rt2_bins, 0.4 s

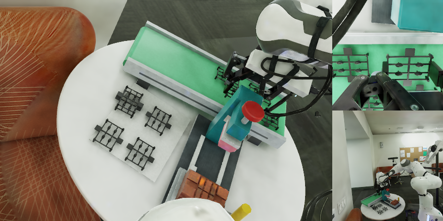R 513 -468 77, 0 -1 -100, 56 83 0, 62. Camera 0 197 702, 52 -50 -69, -30 -86 40

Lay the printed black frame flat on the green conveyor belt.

0 131 126 126 128 128 128 193
